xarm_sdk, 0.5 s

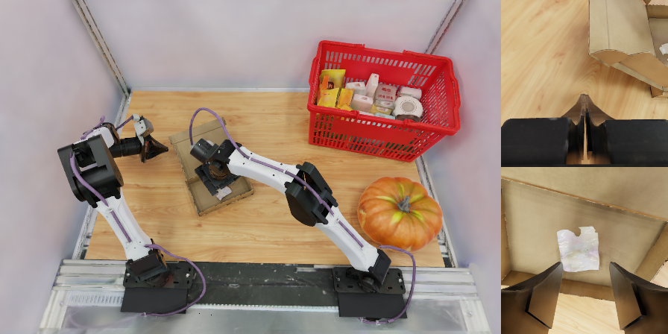R 288 137 38, 27 20 -94, 63 -77 1, 62. L 410 342 78, 43 -83 -34, -89 -46 2, 0. Camera -164 17 952, 50 3 -87, 3 -100 -2
right.set_servo_cartesian([287.8, 136.6, 38.0, 179.4, -19.5, 39.5])
right.set_gripper_position(585)
left.set_servo_cartesian([409.7, 341.6, 78.0, 176.6, -69.8, -59.1])
left.set_gripper_position(0)

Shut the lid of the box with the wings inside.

right.set_servo_cartesian([301.6, 121.9, 104.2, 198.4, -31.1, 34.4])
right.set_gripper_position(368)
